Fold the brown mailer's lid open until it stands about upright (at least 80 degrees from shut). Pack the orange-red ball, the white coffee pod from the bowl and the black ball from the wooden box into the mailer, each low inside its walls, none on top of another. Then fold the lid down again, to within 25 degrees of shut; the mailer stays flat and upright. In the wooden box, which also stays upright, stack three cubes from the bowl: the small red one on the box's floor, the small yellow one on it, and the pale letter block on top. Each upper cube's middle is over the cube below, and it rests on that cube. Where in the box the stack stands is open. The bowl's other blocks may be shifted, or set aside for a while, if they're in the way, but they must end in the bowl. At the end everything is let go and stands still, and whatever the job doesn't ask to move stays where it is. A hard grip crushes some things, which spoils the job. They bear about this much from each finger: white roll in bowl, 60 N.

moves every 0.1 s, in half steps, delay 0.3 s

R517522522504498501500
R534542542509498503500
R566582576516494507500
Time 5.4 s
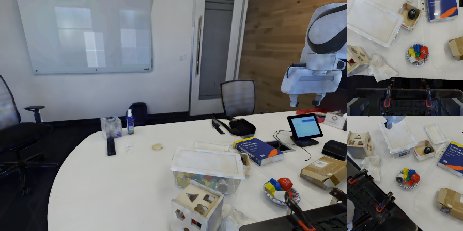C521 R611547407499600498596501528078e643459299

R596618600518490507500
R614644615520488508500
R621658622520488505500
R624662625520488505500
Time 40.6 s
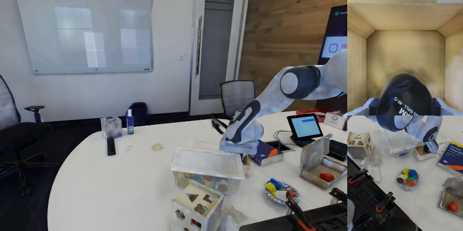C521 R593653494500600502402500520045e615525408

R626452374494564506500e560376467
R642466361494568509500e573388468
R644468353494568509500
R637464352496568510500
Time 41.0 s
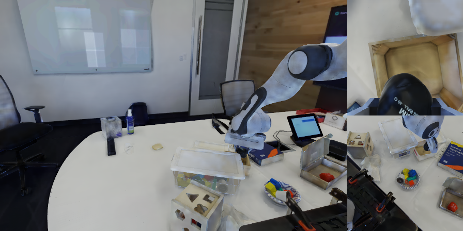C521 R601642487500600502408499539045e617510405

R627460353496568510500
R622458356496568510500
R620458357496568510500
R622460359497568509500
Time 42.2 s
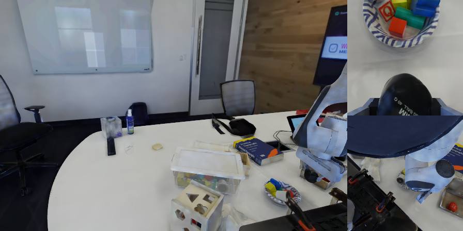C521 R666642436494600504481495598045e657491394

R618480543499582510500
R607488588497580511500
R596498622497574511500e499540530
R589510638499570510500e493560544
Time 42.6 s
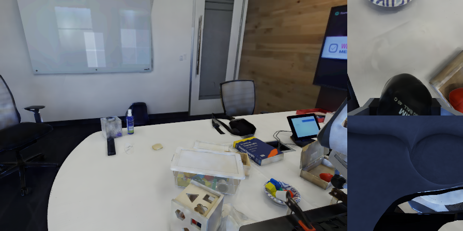C521 R686641427494600506516495599045e671490387

R585520642497568509500
R589526641494568509500
R588526636494566509500
R588524636497564509500
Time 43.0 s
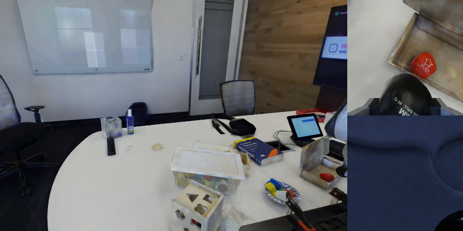C521 R705638445493599510554495584045e672495389

R573536617499550507500
R562550600499536507500
R532540553500522506500
R506522517500514506500
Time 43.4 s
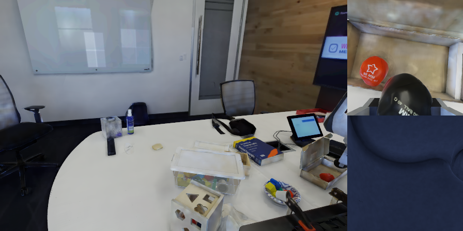C521 R719640465494599511577498563045e671507397

R494506500499510504500
R493490499499510504500
R496484501501508504500
R496482501501508504500
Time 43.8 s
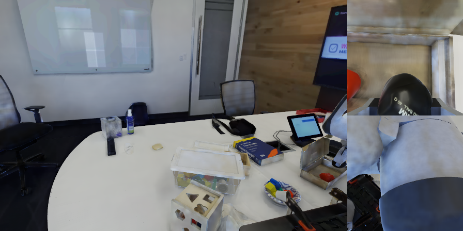C521 R724647472494599511583498556045e672518400

R496484501500508503500
R496484501500508503500
R497484500500506503500
R496486499
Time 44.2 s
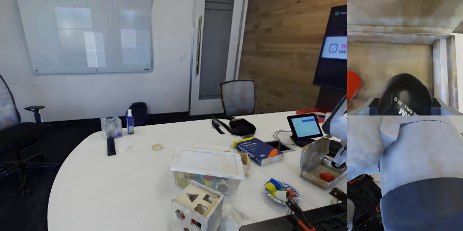C521 R724647472494599512583499555045e672519400

R496488496
R497492494
R496496493
R496498493
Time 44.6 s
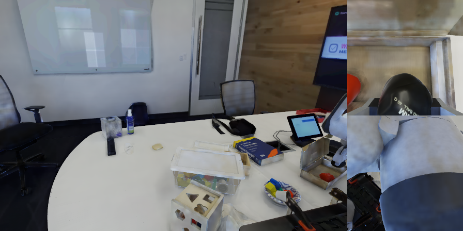C521 R724646473494599513585499553045e671518400

R496500493
R497500494
hold
hold
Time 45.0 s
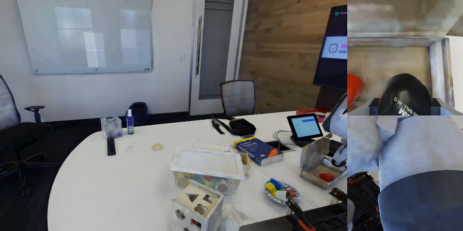C521 R723645473493599512585500553045e671517400

hold
hold
hold
hold
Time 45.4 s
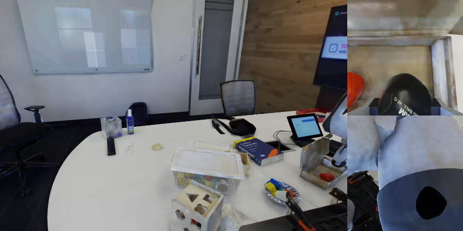C521 R723645472493599512585500553045e671517400

R506524506
R510546510
R513568510
R514586511
R516586515
R517578517
R519556518504500499514
R519538518504500499513
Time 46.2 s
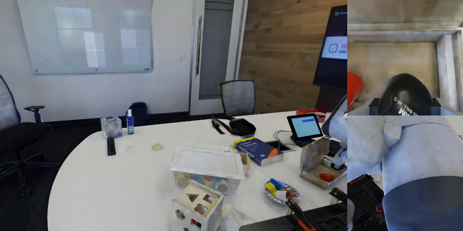C521 R722651471492599510585501553045e671521400

R519528515504502499508
R517522514
R517520514
R516520513
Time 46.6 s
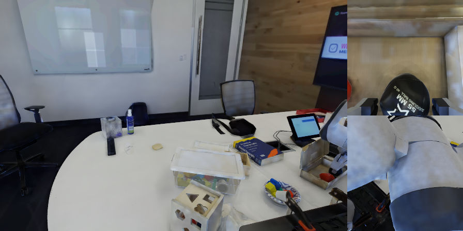C521 R722656472492599510584501554059e672527401

R507490501
R496456490
R487420490
R479392487500498500500
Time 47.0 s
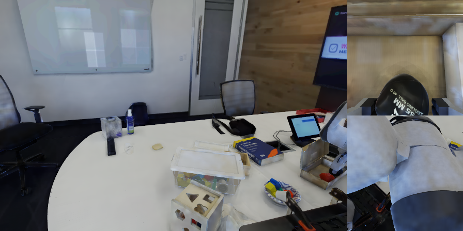C521 R723657472493599510585501553058e672528401

R450396474499496501512
R420410458497494500512
R378436433493492499507
R348454415491490497500
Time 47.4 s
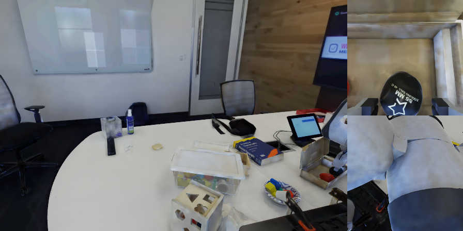C521 R725653472494599511585499552058e672525401

R328462401491490497500
R321460394493492496500
R325456390493492496500
R328452387493492496500e437392469
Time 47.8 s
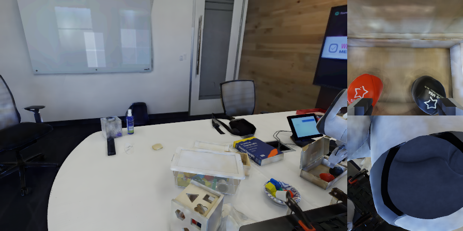C521 R711645467494599509584500555071e666511400

R333450387494494497500e437398467
R336450387494492497500
R338452388493492496500
R339454390494492494500
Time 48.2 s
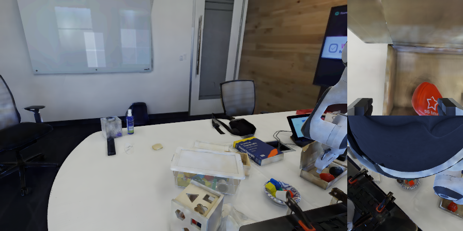C521 R686645455495600506582501558071e656500400

R338454391494494494500
R339456393494494494500
R343456394494492494500
R346458394496492493500
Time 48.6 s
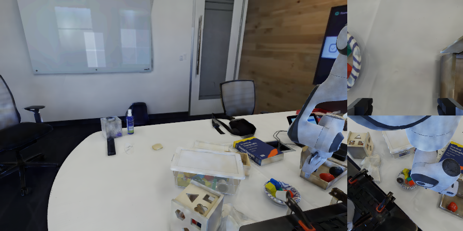C521 R662642442495600502580502560071e646493398

R356458398496492493500
R365460401496494493500
R396480420497494494500
R426498438500496494500e459496490
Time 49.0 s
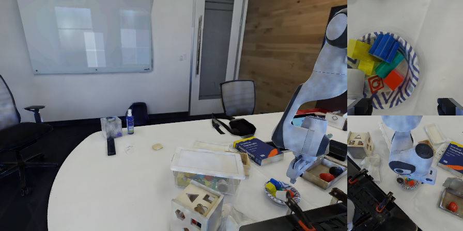C521 R638640430497600498578503563071e634488396

R469496461
R500492472
R511490480
R511490483
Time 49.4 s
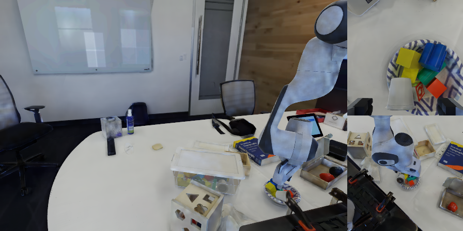C521 R620639421499600497577503564071e623486394

R510490484
R508490483
R508490483
R508490483
R507490484
R504490490
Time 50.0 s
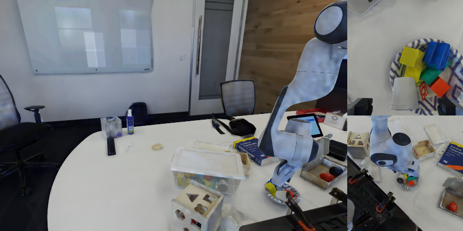C521 R620640420499600497577503564071e622486394

R501490496
R500490500
R499492501
R499496501
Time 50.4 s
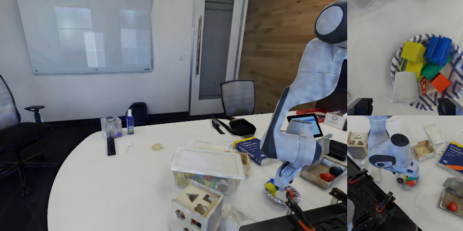C521 R621640418500600497576502565071e623486394

hold
hold
hold
hold
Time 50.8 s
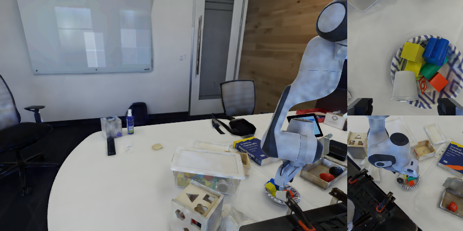C521 R621638418500600498576501565071e623485393

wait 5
R501526504499500501495
R502548510500500503495
R502564510
R502574510
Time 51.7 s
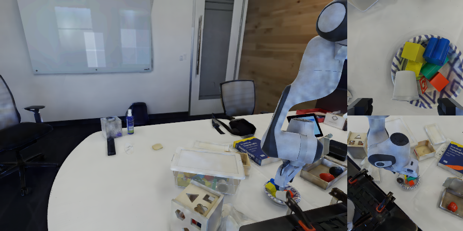C521 R621638418500600497576502565071e623485393

R500572508
R497568509
R496556510
R496546513
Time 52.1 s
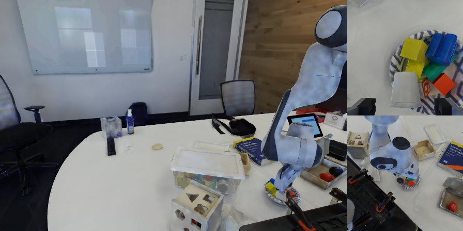C521 R622644417499600496576504564064e625490397

R499532513
R500522511
R500516508
R500512508
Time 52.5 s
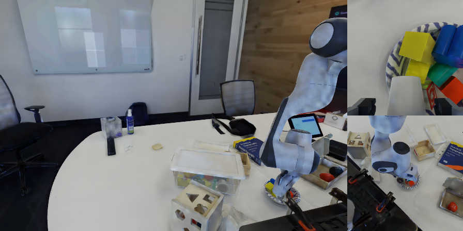C521 R621650417499600495577504564064e627496401

R500512508504496499495
R500512508504496499495
R500512508504496499494
R500512506504498499494
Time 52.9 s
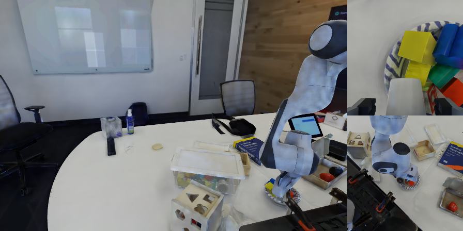C521 R621651417498600495577504564063e627498402

R501510504503498500494
R501506501500498500494
R503502503500498500495
R503498503500498500494
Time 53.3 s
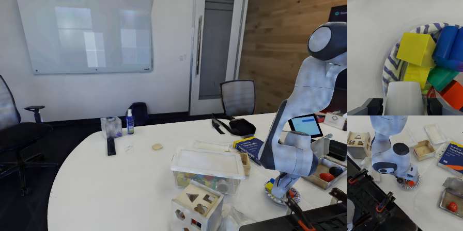C521 R621652418499600497576503564047e627499402

R501498501500500500494
R501498501500500500495
R501498501500500500494
R501498501500500500494
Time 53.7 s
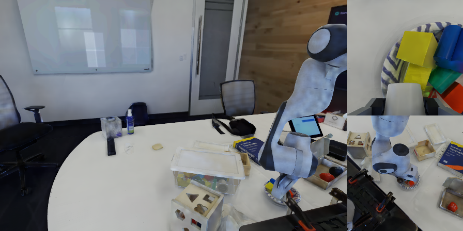C521 R621653418499600497576503565040e627500403

R501498501500500500495
R500498500500500500495
R500472497500500500507
R501448493
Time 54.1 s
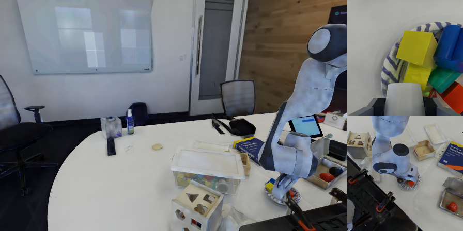C521 R621653418499600497576503566038e627500403

R510420496501502501500
R518398496503504503500
R552410507503506506500
R582428519503506506500
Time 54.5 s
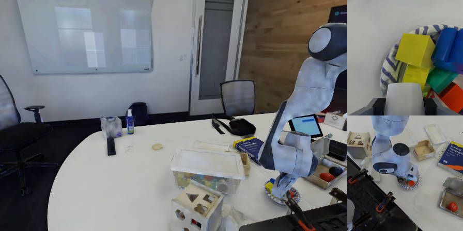C521 R621651419499600498575502566038e628498402

R619454530504506507500
R640472540506506508500
R648486550506506511500
R645494561507506513500
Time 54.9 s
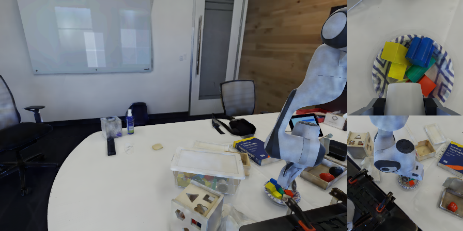C521 R629641424498600503577500563038e634490397

R634496578507504513500
R622502589509504511500
R613508602509504511500
R604516611509504511500e576548496
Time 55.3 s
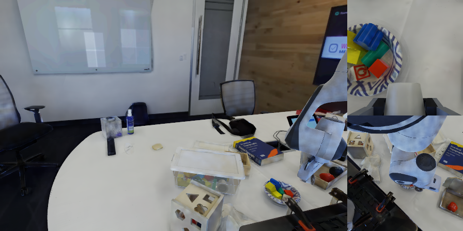C521 R654639432495600508580499560038e653488394

R603522618509504511500e574560502
R603526621509506511500
R603528623509508511500
R600528629509508511500
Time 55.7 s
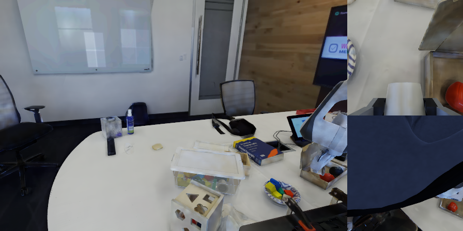C521 R675637447491599514581499558038e666491391

R596528628509506511500
R592528626509506511500
R573542608507504510500
R555558596504500507500
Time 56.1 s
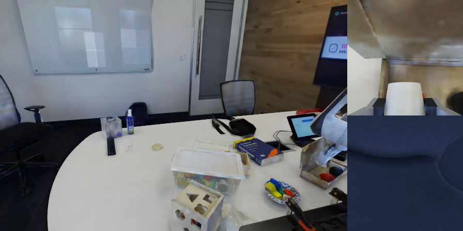C521 R693638464489597520583498555038e675500391

R519548555501498507500
R490534521
R479516507
R477502506
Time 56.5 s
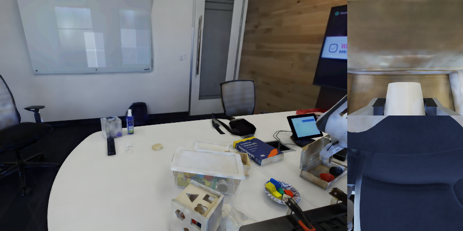C521 R707642477486596525585499552038e680511392

R482496507
R482496507
R483496506
R484498504
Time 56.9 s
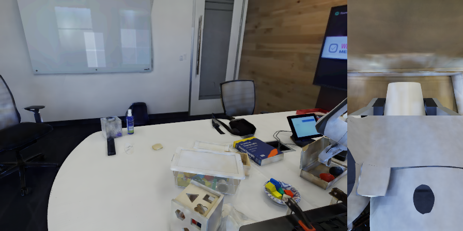C521 R707645478485596525585500552038e681515393

R490498502
R496500499
hold
hold
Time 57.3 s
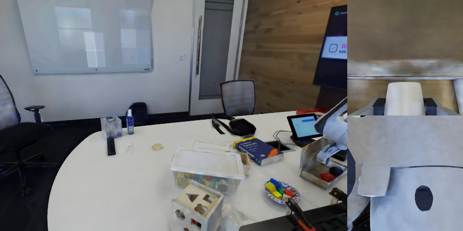C521 R705645479484595525585500553038e681515393

hold
hold
R504522504
R506546508
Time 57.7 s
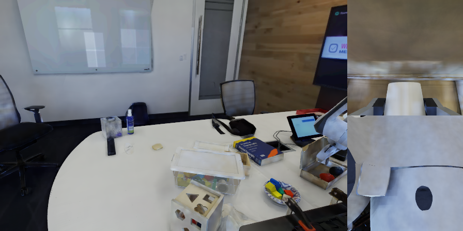C521 R705645479484596524584501554038e681515393

R506570508500504497500
R506588508
R504586507
R507576510
R507552513503502494515
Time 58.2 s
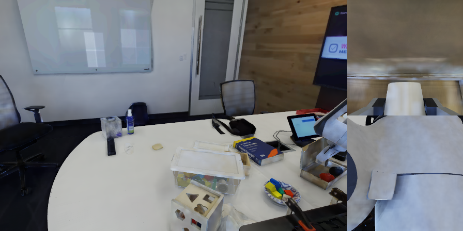C521 R705649479483596524584502554038e681519394

R507530515503502494515
R506516514503502494509
R504510513503500494500
R502510510501500493500
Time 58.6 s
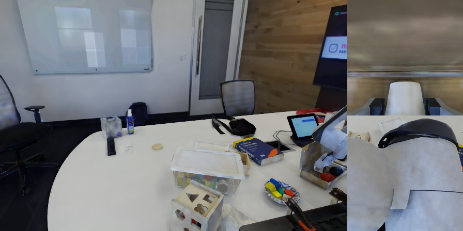C521 R705658478482596523585503553043e682527395

R500510508
R500510506
R500510503
R498480490
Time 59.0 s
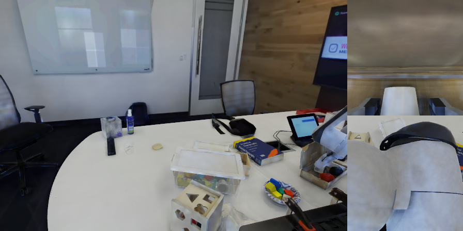C521 R705659479482595524585503553052e682528395

R496452479
R501418467497502500526
R504392453493502499526
R515362431486502497513
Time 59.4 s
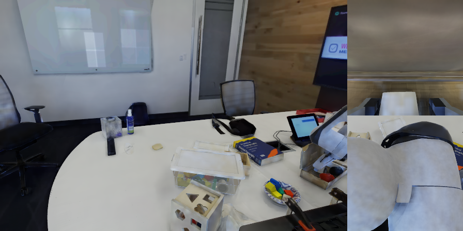C521 R705660481485596525585499553052e680528396

R520346411480500495500
R518354408479500496500
R512368414479500496500
R497408429482500499500
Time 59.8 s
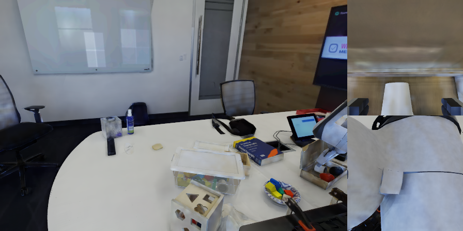C521 R708648479489596524585497552078e680519395

R485446444487500502500
R480474455490500502500
R481488462492500503500
R486490466492500503500
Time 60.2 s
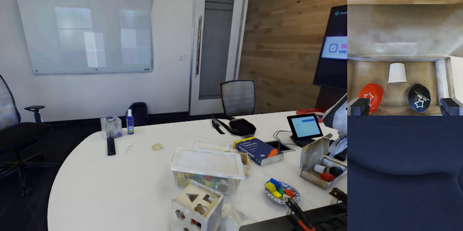C521 R713633473492598518585497552077e677503391

R487488470494500503500
R488486475
R491486483
R494490489
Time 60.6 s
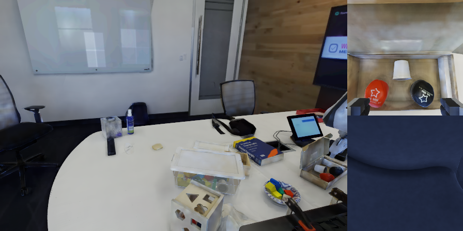C521 R712631470492598516585498552077e676500391

R499494496
hold
R501504501
R503506503
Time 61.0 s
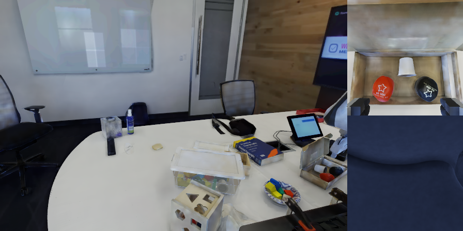C521 R711629467491599514585500552077e675498390

R503506503
R503504503
R503504503
R503504503
R501504504
R501504504
R501504504
R500504506
R500504506
R500504506
R500504506
R501502504
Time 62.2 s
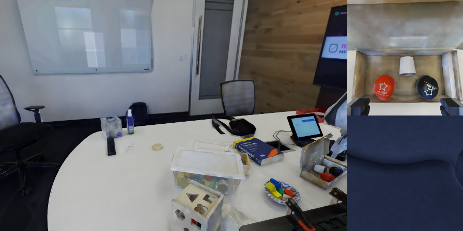C521 R711629467491599514585500552077e675497389

R501502504
hold
hold
hold
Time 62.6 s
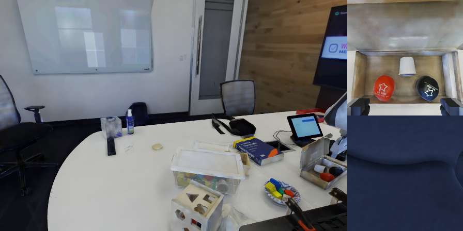C521 R711630467491599514585501552077e675498389

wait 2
R487474510493498496500
R476448521486498492500
R459408550476500485500
R448372573467502479500
